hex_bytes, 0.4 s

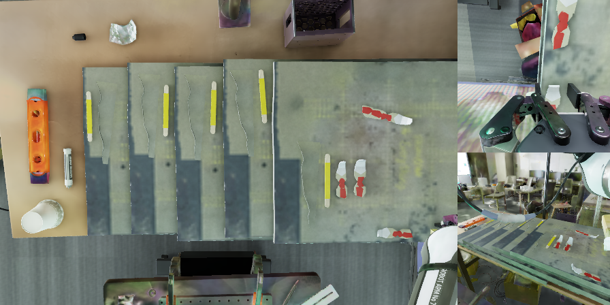R 500 925 -252, 0 100 -2, -5 2 100, 46. Camera 1046, 1 100 -6, 100 -1 0

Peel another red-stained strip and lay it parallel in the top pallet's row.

808801804800800800794
